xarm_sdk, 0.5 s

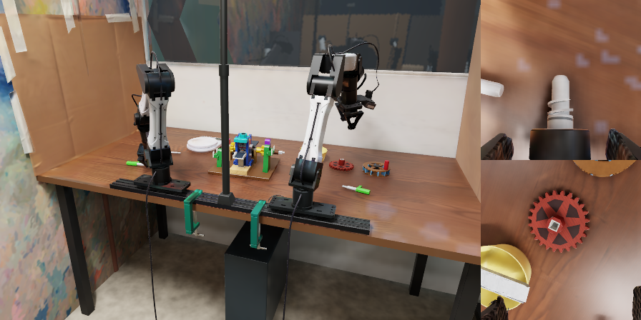R 428 -338 211, 26 -5 -96, -86 -47 -20, 67. L 178 397 24, 36 15 -92, 35 -94 -1, 56. Camera -982 -405 575, 88 32 -36, 34 -94 0
right.set_servo_cartesian([427.7, -337.6, 211.4, -168.0, -9.7, -63.6])
right.set_gripper_position(603)
left.set_servo_cartesian([178.3, 397.1, 24.0, -179.4, -22.7, 20.5])
left.set_gripper_position(508)

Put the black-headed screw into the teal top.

right.set_servo_cartesian([424.0, -330.8, 205.2, -168.9, -8.0, -63.0])
right.set_gripper_position(604)
left.set_servo_cartesian([178.4, 397.2, 24.1, -179.3, -22.8, 20.5])
left.set_gripper_position(509)
